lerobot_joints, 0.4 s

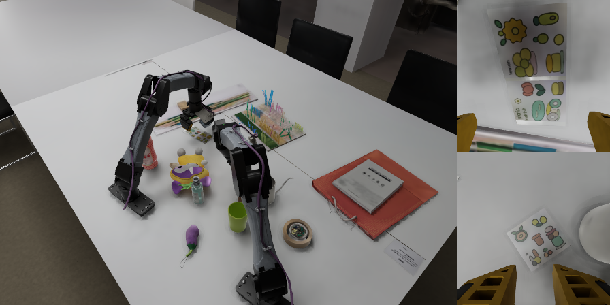R joints 54 132 113 -64 29 80, 341 29 81, 45 -20 -87, -45 -89 -3, 26. L joints 9 134 115 -70 -1 105, 451 384 54, 0 1 -100, -100 10 0, 91. Camera -357 -445 956, 57 45 -69, 62 -78 0
{"right_j1.pos": 54.0, "right_j2.pos": 132.3, "right_j3.pos": 112.5, "right_j4.pos": -63.5, "right_j5.pos": 28.5, "right_j6.pos": 79.6, "right_grip.pos": 28, "left_j1.pos": 8.8, "left_j2.pos": 134.1, "left_j3.pos": 114.6, "left_j4.pos": -69.9, "left_j5.pos": -0.6, "left_j6.pos": 104.6, "left_grip.pos": 97}

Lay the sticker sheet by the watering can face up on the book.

{"right_j1.pos": 54.9, "right_j2.pos": 135.2, "right_j3.pos": 114.1, "right_j4.pos": -63.9, "right_j5.pos": 29.5, "right_j6.pos": 80.5, "right_grip.pos": 27, "left_j1.pos": 8.3, "left_j2.pos": 133.4, "left_j3.pos": 115.5, "left_j4.pos": -72.3, "left_j5.pos": -0.3, "left_j6.pos": 107.3, "left_grip.pos": 97}
